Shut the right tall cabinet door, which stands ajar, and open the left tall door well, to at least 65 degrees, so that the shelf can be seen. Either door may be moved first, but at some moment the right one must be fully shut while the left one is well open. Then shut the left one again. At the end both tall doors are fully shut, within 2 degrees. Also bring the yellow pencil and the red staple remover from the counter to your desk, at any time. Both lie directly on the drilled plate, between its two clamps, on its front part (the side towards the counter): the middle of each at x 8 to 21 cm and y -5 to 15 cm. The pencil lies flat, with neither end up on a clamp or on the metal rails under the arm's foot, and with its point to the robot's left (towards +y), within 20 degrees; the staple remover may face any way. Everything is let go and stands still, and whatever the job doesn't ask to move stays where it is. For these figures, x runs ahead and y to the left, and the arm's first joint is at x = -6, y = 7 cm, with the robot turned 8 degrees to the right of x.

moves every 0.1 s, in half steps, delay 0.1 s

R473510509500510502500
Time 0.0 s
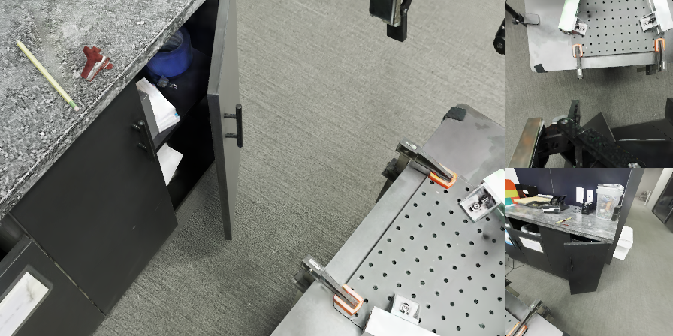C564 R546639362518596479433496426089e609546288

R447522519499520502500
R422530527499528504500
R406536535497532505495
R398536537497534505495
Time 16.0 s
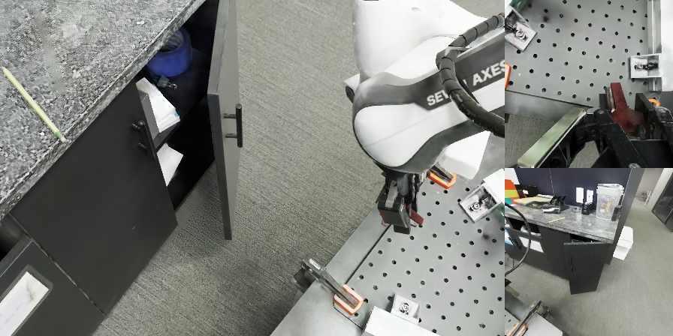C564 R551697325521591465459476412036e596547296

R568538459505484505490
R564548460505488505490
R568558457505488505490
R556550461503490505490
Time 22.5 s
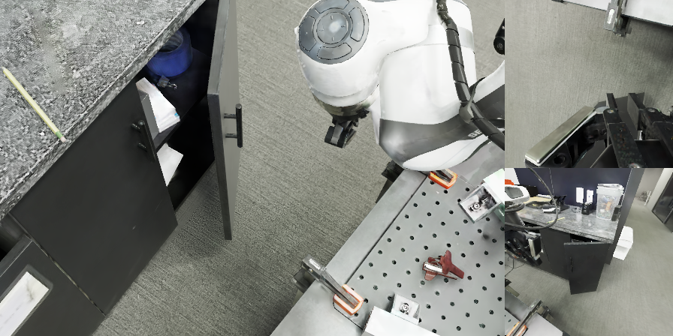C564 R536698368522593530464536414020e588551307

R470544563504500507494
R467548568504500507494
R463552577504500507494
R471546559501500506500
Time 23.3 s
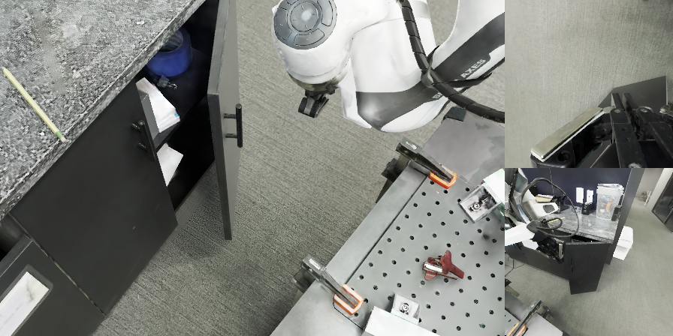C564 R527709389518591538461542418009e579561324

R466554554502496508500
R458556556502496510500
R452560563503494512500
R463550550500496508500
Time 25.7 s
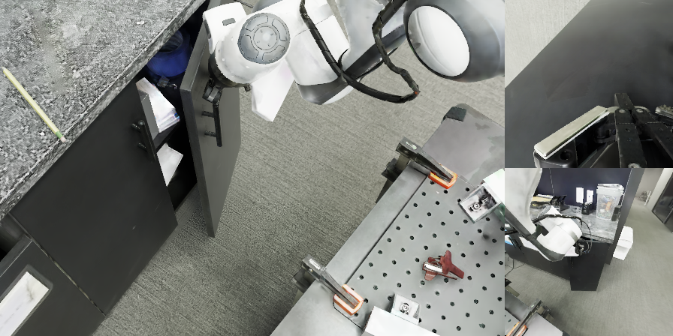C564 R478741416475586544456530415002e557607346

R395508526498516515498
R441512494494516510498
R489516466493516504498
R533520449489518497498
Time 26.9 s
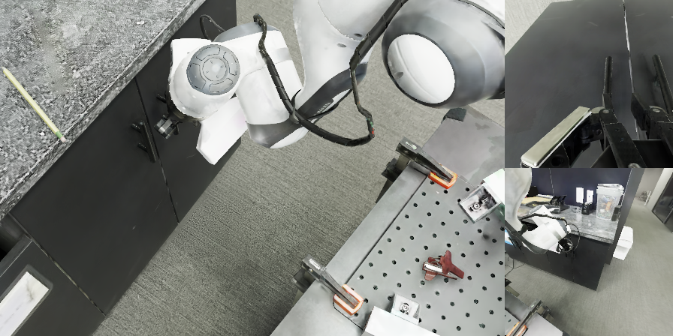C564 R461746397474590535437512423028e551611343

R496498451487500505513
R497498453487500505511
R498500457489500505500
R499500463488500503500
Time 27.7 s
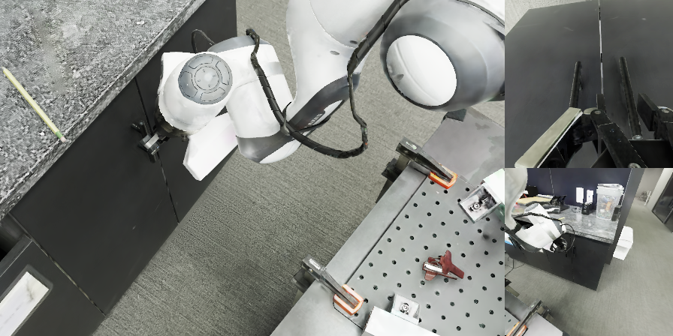C564 R456746388470591530436504424041e551611342

R504504474492498502500
R507506478492498502500
R510506483494496501500
R511506485494498501500
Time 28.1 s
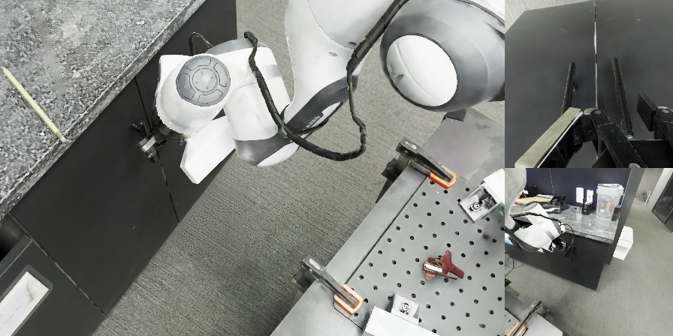C564 R455746386470591528435502424041e550611341

R511506487494498501500
R512504489494498501500
R512504489494498501500
R513504493
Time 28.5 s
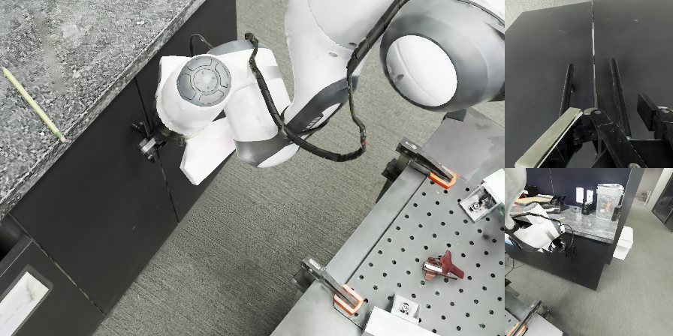C564 R455746385469591527435501424041e550611341

R512502497
R509500502
R505496503
R502496501
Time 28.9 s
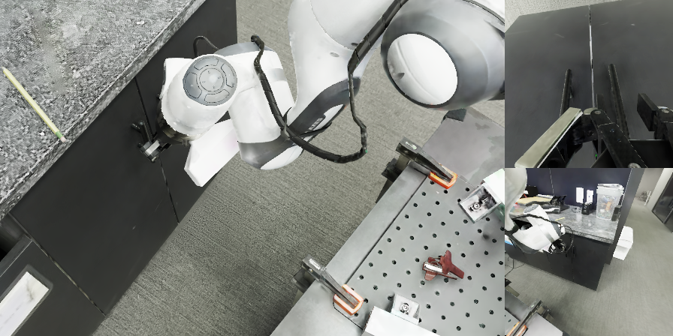C564 R456747384468591525436499423041e551611342

R500496500
R500496500
R500496500
R500496500
R500496500
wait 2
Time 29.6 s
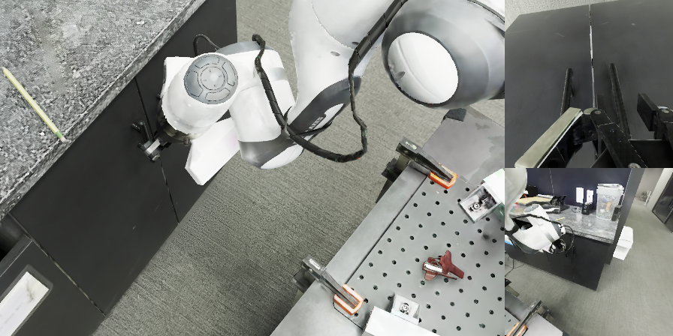C564 R456747385468591525436499423041e551611342

hold
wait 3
R479506513
R457510525
R442514533502500500493
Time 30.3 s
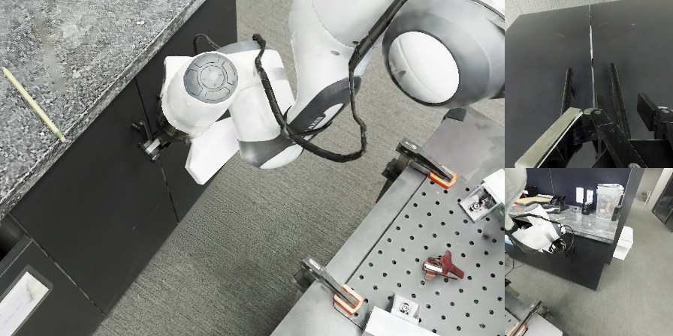C564 R456746385468591525436499423041e551611342

R435520537500500500493
R443526535500500502493
R453530534
R464530531
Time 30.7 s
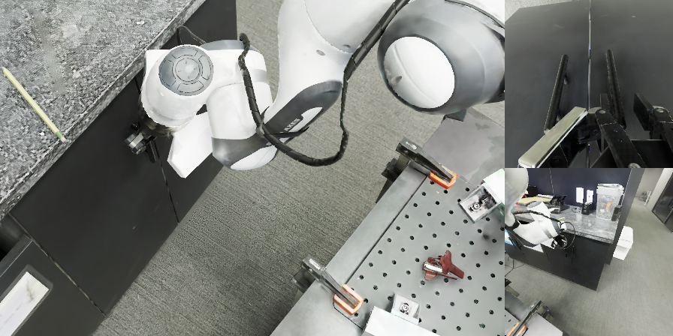C564 R449745387470592526437501422033e550615342

R470528528
R477522524499502502468
R482520521499502502468
R486516518499502502471
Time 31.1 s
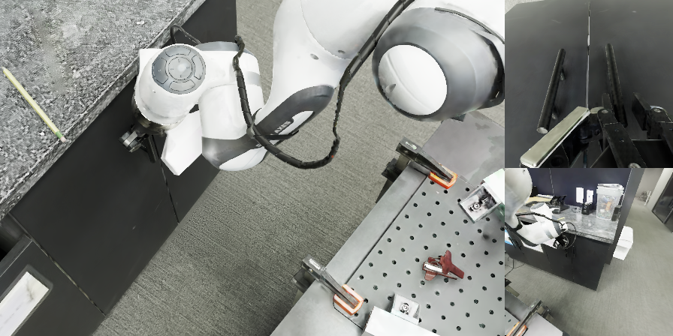C564 R446747389469592526437501422024e550619342

R490516517499504502481
R486516512499502502488
R486516512499502502488
R486516512499502502488
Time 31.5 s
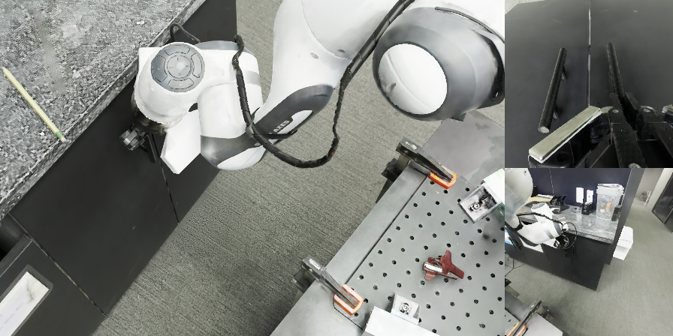C564 R446747390470592526437501422012e550619343

R486516512
R486516512
R486516512
R486516512
R499516502499508502490
R509516494499512502490
R530516472496522501490
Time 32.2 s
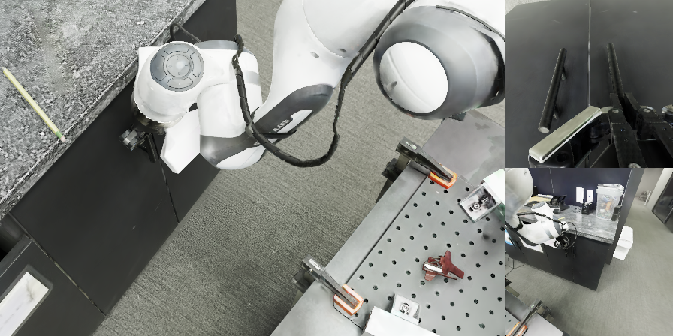C564 R446747390470592526437501422012e550619343

R552516450496532499490
R557516445495530497490
R569516428494532493490
R576516414492534492490
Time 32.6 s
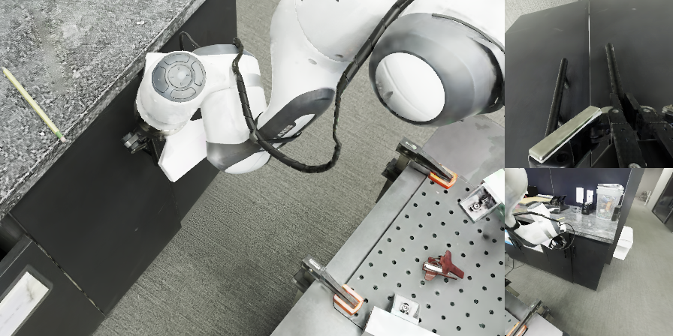C564 R449747387472592528428500430012e548615340

R579516402492534494490
R577516393490536494490
R575516385490536494490
R568516382490534494490
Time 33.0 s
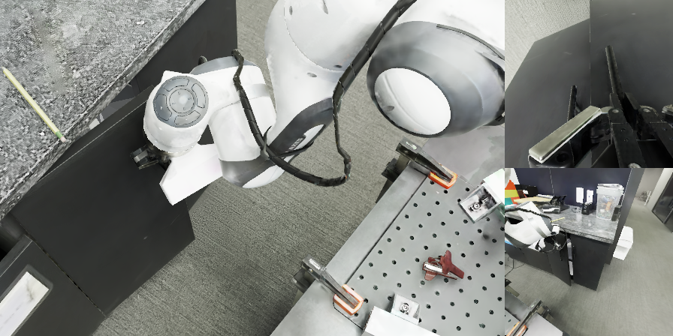C564 R457747378480593530417500444012e545607333

R561516380490532494490
R554516378488532495490
R546516377488532495490
R537514376489534497490
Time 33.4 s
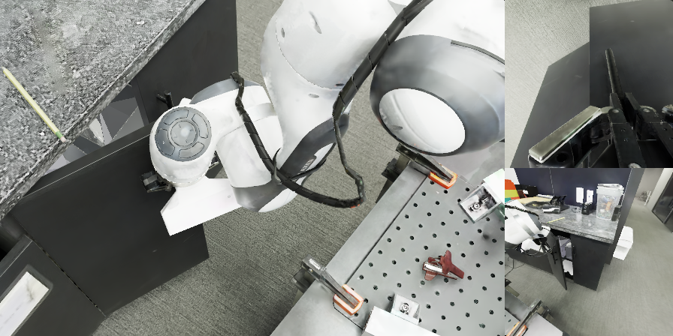C564 R465747364487595529409500459012e543600326

R531514375489536497490
R523514377491534498490
R515514377491534498490
R507514379492534500490
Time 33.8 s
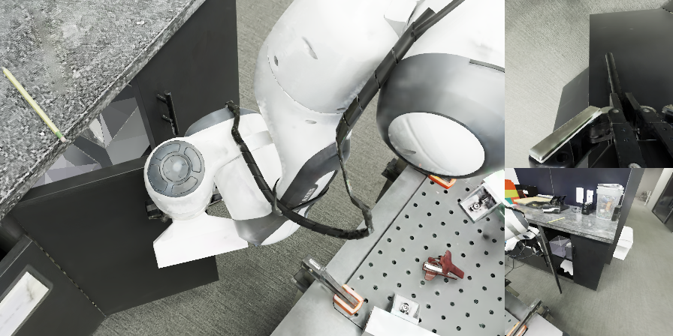C564 R469747349494596527403500476012e541595320

R502514382492534500490
R494514382494534501490
R488514385496532501490
R485514397496530501490
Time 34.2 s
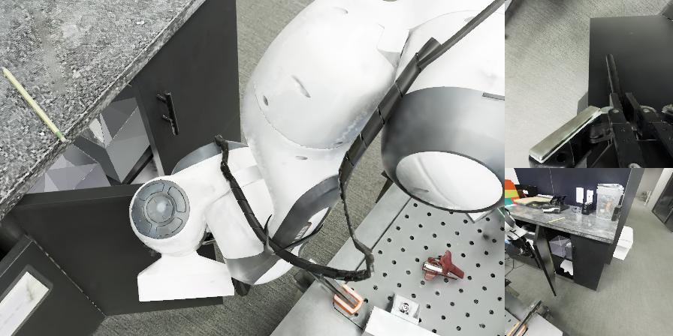C564 R470747335499597525400501493012e539593312

R482514408497526503490
R481514424499522502490
R481514441499518502490
R483514455500516500490
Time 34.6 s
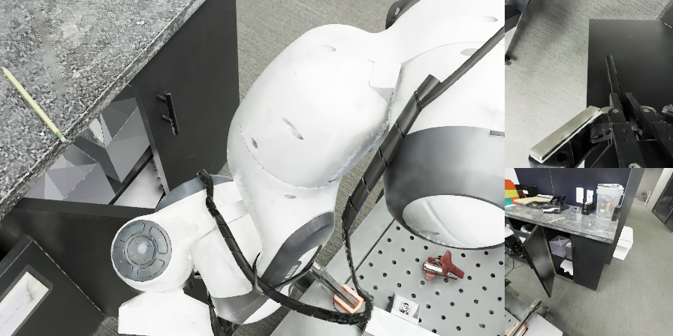C564 R469747322502597524400500505012e537592306

R485514463500514500490
R486514468500512500490
R487514470500510500490
R485514473500510500490
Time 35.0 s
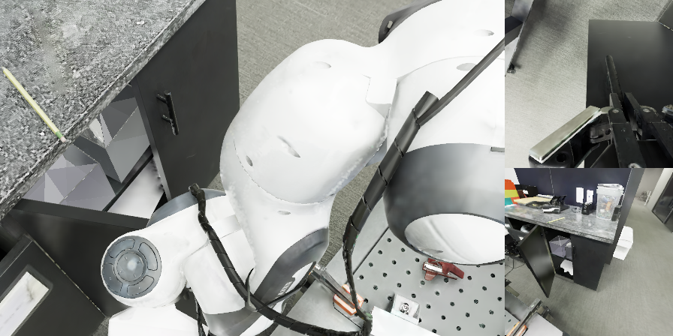C564 R467747318503597524401500511012e536593304

R485514471500510500490
R485514471500510500490
R486514477500508500490
R489514482500506500490
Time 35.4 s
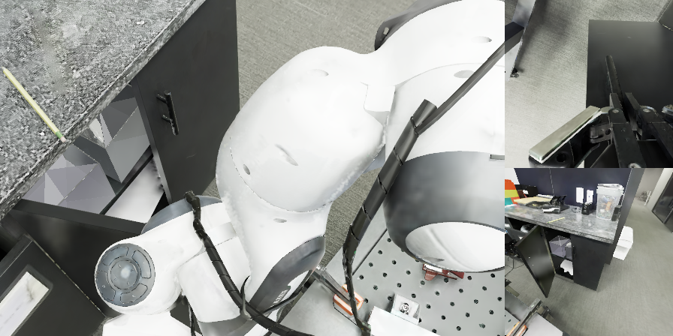C564 R467747316504597524401500514012e536593303

R490514486
R491514488
R491514488
R491514488
R491514490
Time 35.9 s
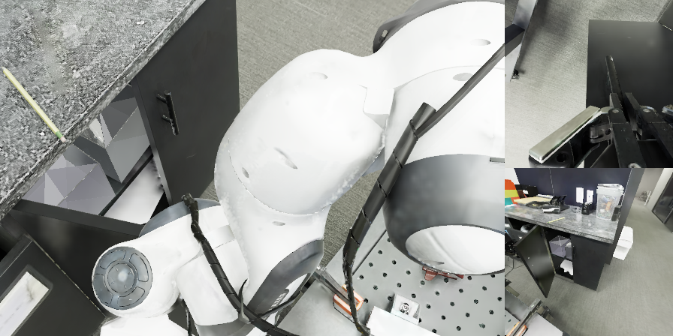C564 R466747315504597524401500516012e536593303

R492514494
R493514496
R493514498
R493514498
R501514520500492500490
R510514541500484500490
R515514570500474500490
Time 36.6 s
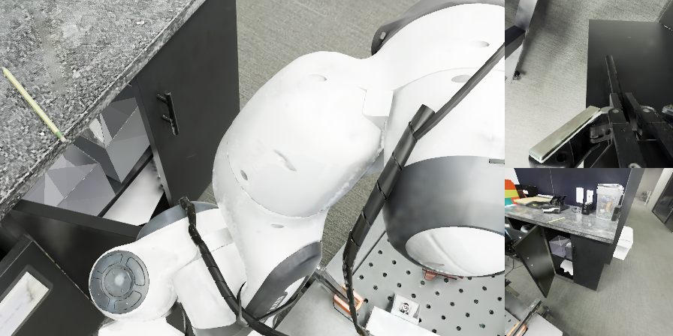C564 R466747314504597524401501516012e536593303

R521514596500466502490
R520514600499466502490
R516514607499464504490
R511514613499464504490
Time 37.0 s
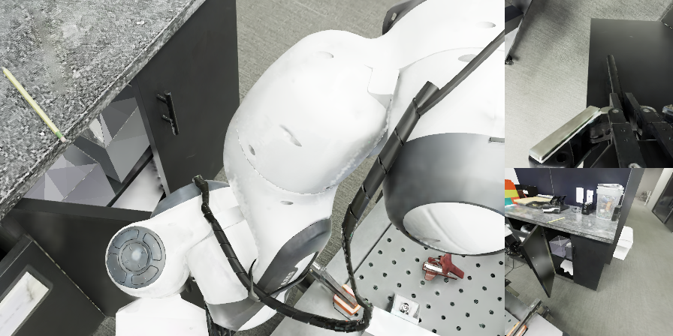C564 R469747323502597525400502502012e537592307

R506514610499464504490
R500514609501462504490
R494514609505462505490
R490514612507462504490
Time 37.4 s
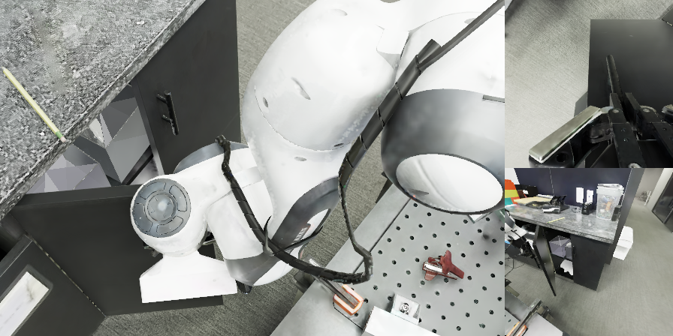C564 R470747338498597525401501485012e539593314

R489514589505470505490
R483514589505470505490
R478514594507468504490
R472514604507464504490
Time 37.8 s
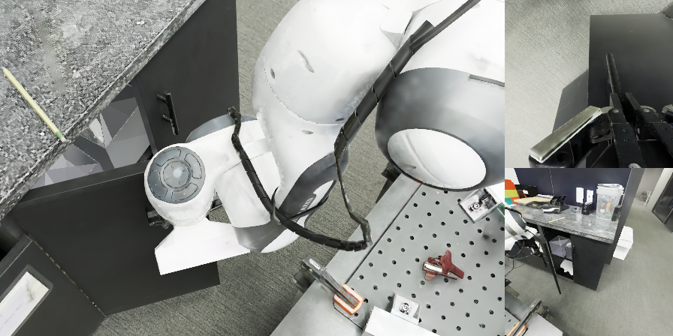C564 R469747350493596527405501470012e541595319

R474514587505472505490
R468514588506470507490
R462514590506468507490
R459514592506466507490
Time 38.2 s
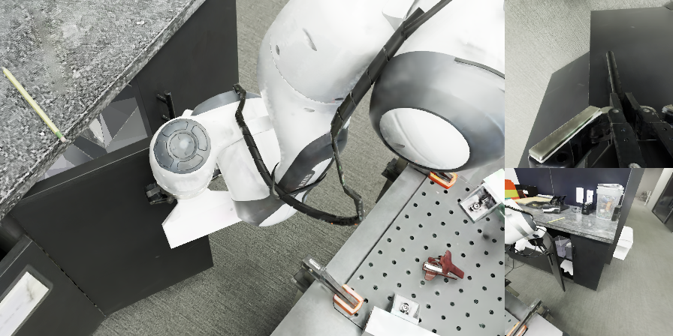C564 R466747362488595528410501457012e542598324

R450514597506464509490
R442514599506462509490
R445514588506466509490
R439514587506468509490
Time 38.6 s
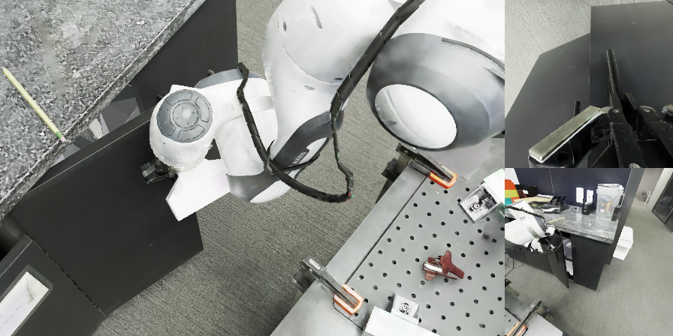C564 R461747373482594528418502442012e544604330

R433514587507466511490
R433514580507470511490
R436514573504472509490
R446514558504478507490
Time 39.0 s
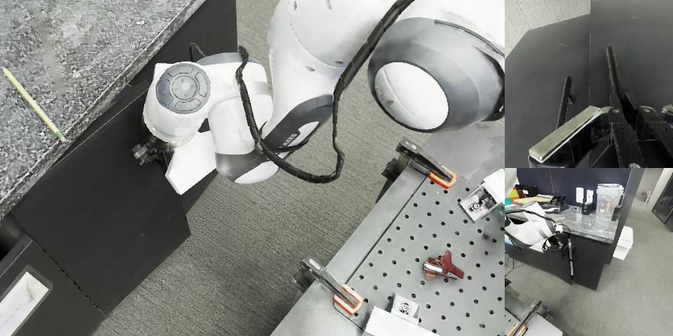C564 R453747383475593527428501430012e547611337

R454514546502484508490
R468514530501490506524
R482514519501496504524
R490514511500498502524
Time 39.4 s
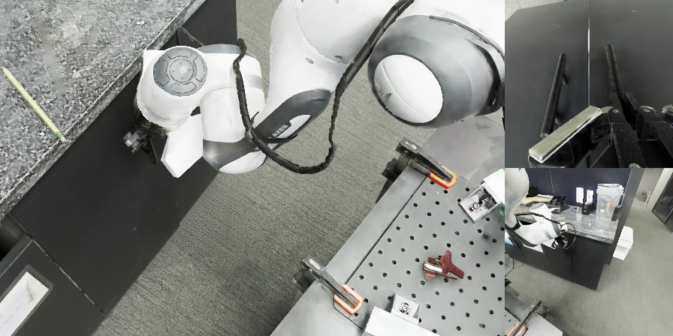C564 R447748389470592526434500425017e548618341

R494506510500498500514
R493498514502498501505
R494494516
R498494515
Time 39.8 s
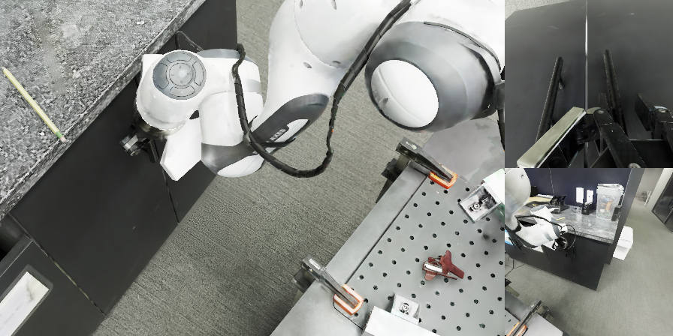C564 R447750388470592526434499425036e548620341

R500498510
R501500506
hold
hold
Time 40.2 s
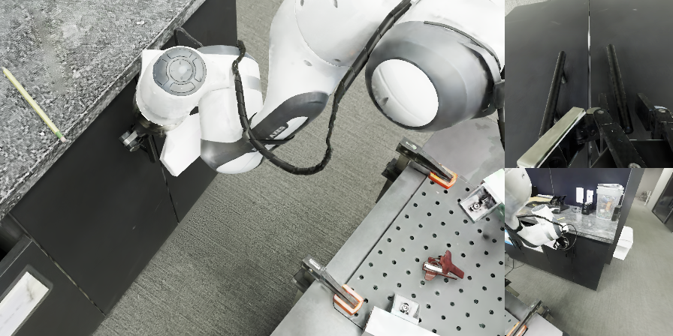C564 R446749390469591526435500424036e548620341

hold
R524464482498504499500
R547430466497508497500
R556388451495510495500
R560354442495512495500
R554378452497510495500
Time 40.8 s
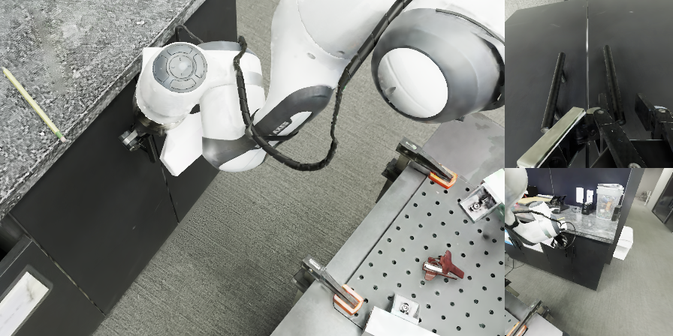C564 R448743388470592526434499425036e549613340

R545374448496510493500
R534374444496512493500
R520362439494512493494
R514350439496512493494
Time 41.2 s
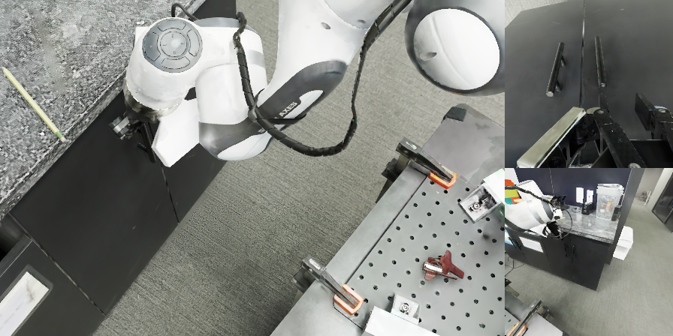C564 R448725382471592526432499427035e552597337

R502348442496510493493
R492354449498508492500
R476386461498508492500
R461418475499506494500
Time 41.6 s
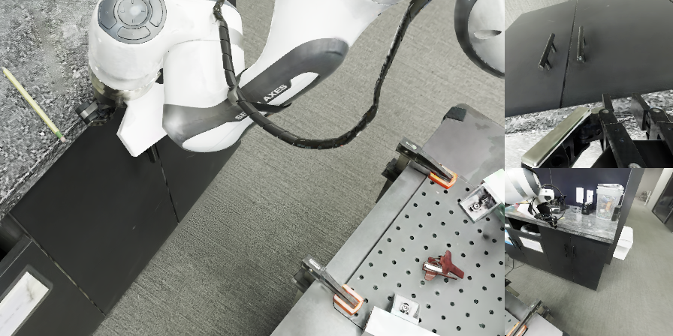C564 R442704375473593526428499430028e555585331

R447444486499506494500
R430472499499504496500
R415490504
R407504508498504499500
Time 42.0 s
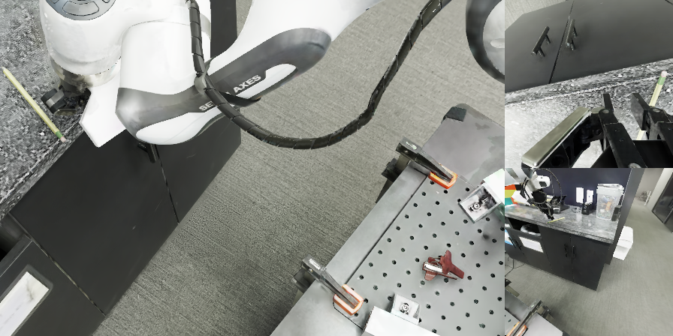C564 R434693373476594526427500432028e553584328

R424512508
R428512509
R437510511
R443506510
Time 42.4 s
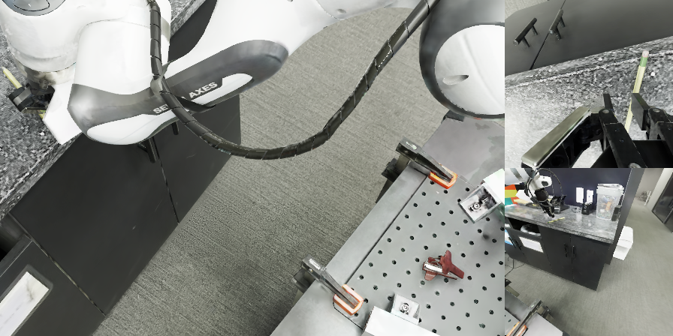C564 R424694373477594525426500432028e547593328

R448504507
R456502505500504500500
R462502503
R466500502
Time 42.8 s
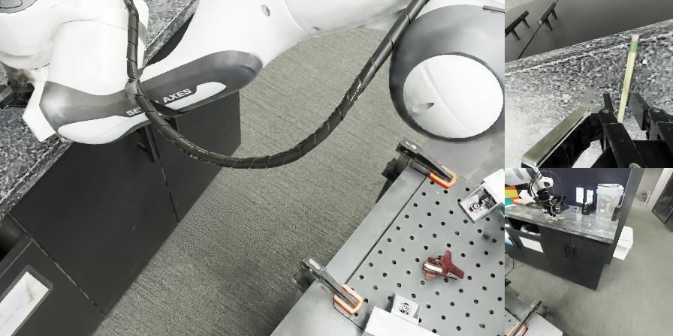C564 R418695374477594525426499433028e543600327

R469500501
R471500501
R471500501
R478498501
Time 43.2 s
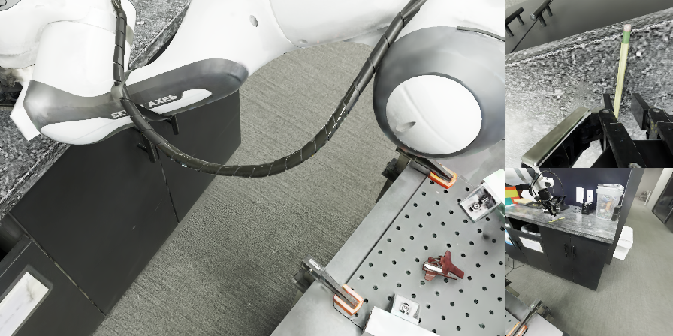C564 R415695375477594525425499433028e541605326

R484498500
R489498498
R493498498
R495496495
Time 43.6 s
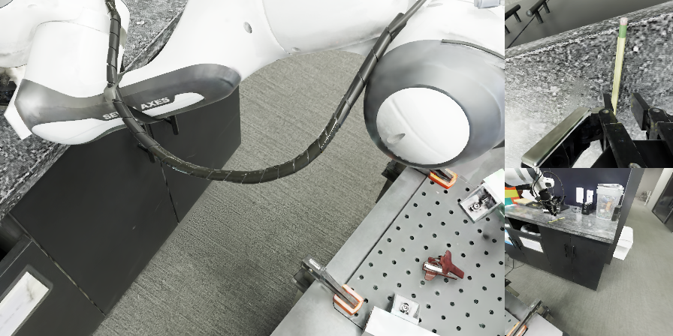C564 R413695376477594525425499434028e540607326

R495496495
R495496495
hold
hold
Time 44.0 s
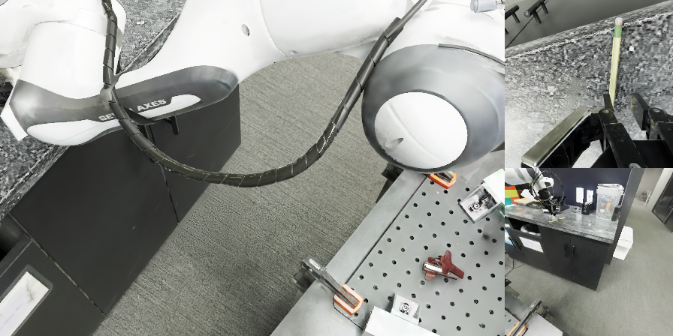C564 R412695375477594525425499434028e539608325

R501502504
R503502505
R503502503
hold
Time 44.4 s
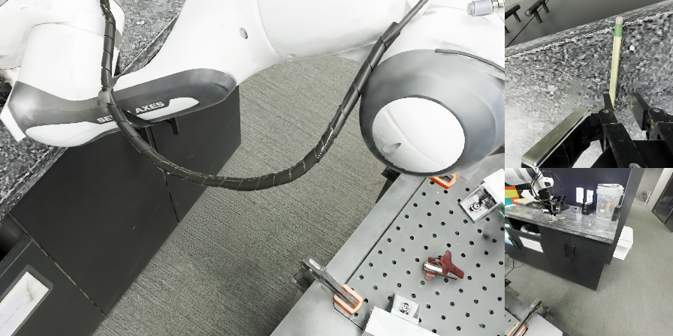C564 R412695375477594525425500434028e539608325

hold
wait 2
R495524503
R489548507500502500500
R489558507
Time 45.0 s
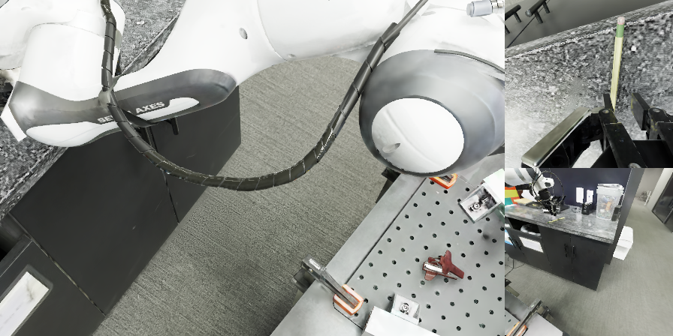C564 R412696375478594525425500434028e539609325

R489558507
R489544505
R489528505
R487518505
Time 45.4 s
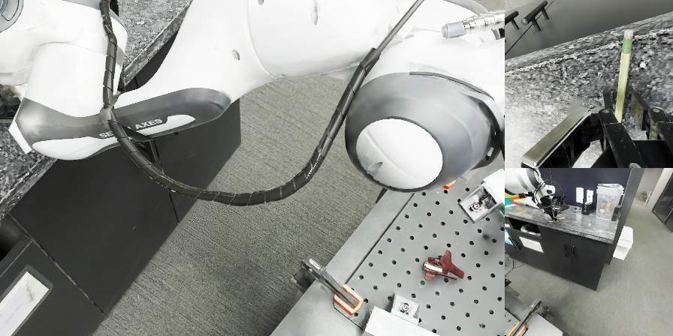C564 R413705375479595525424501435028e537615324

R489516505
R489518505
R493524504
R493524504500500502472
